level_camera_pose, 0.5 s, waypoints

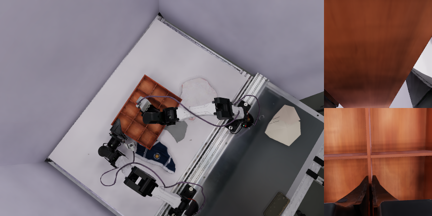R -92 1283 215, -62 66 43, 56 -2 83, 4. L -241 1289 154, 52 0 85, -8 100 4, 84. Camera 1394, 0 98 18, 100 0 0
R477821304438566543556498583004 L440822288552500585492600504084

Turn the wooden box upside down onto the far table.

R477821304439566543556498583000 L441821291555500583491599506084
